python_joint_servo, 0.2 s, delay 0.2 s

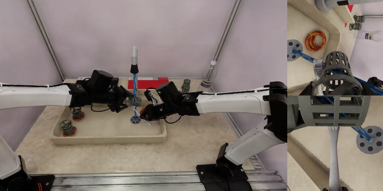R joints 50 80 48 -10 -12 35, 223 -76 133, 30 69 -66, 45 -71 -54, 12. L joints -53 98 70 -6 5 -86, 286 -10 179, 42 -71 -56, 28 -49 83, 58. Camera -199 -35 638, 75 -7 -66, -7 -100 2
right.servo_j([0.878, 1.404, 0.836, -0.173, -0.209, 0.602])
right.gripper.move(0.012)
left.servo_j([-0.929, 1.710, 1.218, -0.113, 0.083, -1.508])
left.gripper.move(0.058)

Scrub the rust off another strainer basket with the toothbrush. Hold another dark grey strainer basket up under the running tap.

right.servo_j([0.874, 1.400, 0.838, -0.180, -0.213, 0.497])
right.gripper.move(0.000)
left.servo_j([-0.928, 1.713, 1.223, -0.131, 0.086, -1.506])
left.gripper.move(0.017)
